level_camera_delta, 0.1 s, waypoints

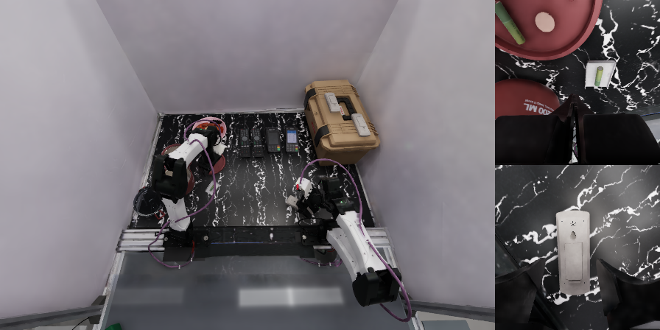R 249 901 319, -55 76 36, 54 -1 84, 68. L -200 882 468, -2 100 -4, 86 0 -51, 0. Camera 952, 0 86 50, 100 0 0

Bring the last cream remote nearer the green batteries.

R494497506501498502501 L500500500500500500500
